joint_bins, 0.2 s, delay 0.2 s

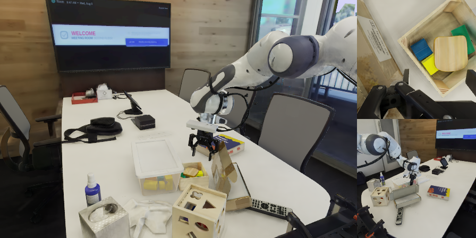R joints 5 61 -1 -74 14 127 47, 693 100 114, -15 19 -97, 79 61 0, 78. Camera -110 582 643, 86 -38 -34, -40 -91 2

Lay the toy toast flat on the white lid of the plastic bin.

131 140 128 143 128 126 131 229
